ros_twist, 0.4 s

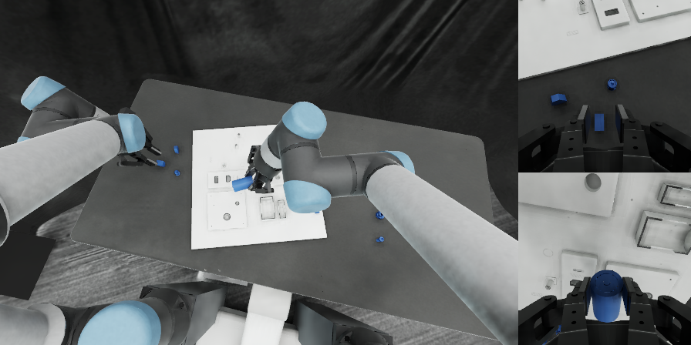R 383 90 90, -13 35 -93, -91 -42 -3, 31. L 408 389 76, 0 -50 -87, -100 -1 0, 27. Camera 143 26 758, 37 7 -93, 18 -98 0

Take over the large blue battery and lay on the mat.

right_twist: {linear: {x: -0.025, y: 0.056, z: 0.024}, angular: {x: 0.18, y: 0.08, z: -0.49}}
right_gripper: {position: 0.000}
left_twist: {linear: {x: 0.000, y: 0.000, z: 0.000}, angular: {x: 0.00, y: 0.00, z: 0.00}}
left_gripper: {position: 0.027}
